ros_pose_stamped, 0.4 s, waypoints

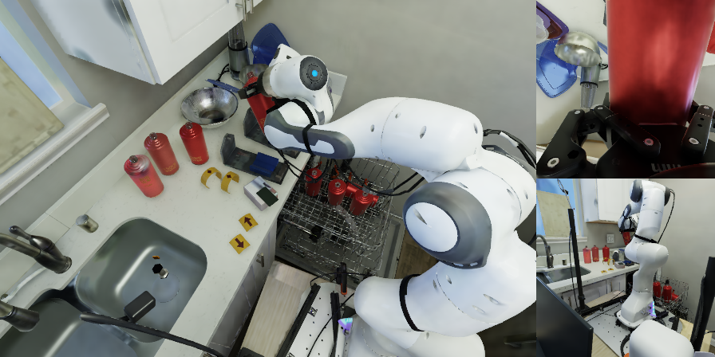R 621 -436 336, 68 -42 -60, 49 87 -5, 85. Camera 249 197 878, 25 -50 -83, -89 -45 0
pose: {position: {x: 0.6209, y: -0.4357, z: 0.3359}, orientation: {x: 0.215, y: 0.868, z: -0.136, w: 0.427}}
gripper: {position: 0.0846}

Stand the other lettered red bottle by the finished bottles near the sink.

pose: {position: {x: 0.6419, y: -0.3533, z: 0.4073}, orientation: {x: 0.358, y: 0.761, z: -0.266, w: 0.472}}
gripper: {position: 0.0601}
